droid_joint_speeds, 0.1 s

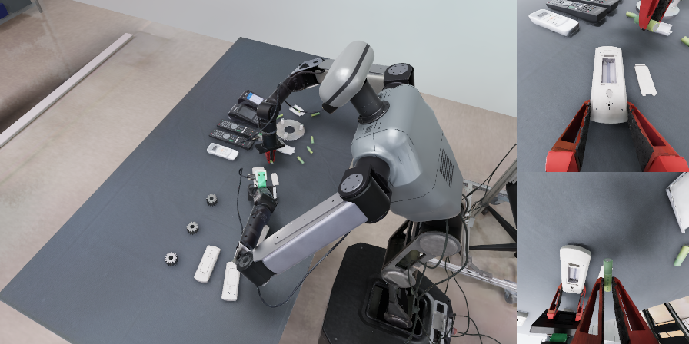R joints 22 154 -73 -11 -81 126, 374 -91 67, -14 13 -98, -70 -72 1, 9. L joints 1 144 -63 72 39 -37, 370 26 13, 37 -67 -64, -88 -48 0, 49. Camera 25 835 1167, 26 -59 -76, -91 -40 0

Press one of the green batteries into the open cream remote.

[-0.05, 0.29, -0.26, -0.04, 0.31, 0.90, 1.00, 0.00, 0.00, 0.00, 0.00, 0.00, 0.00, 0.95]
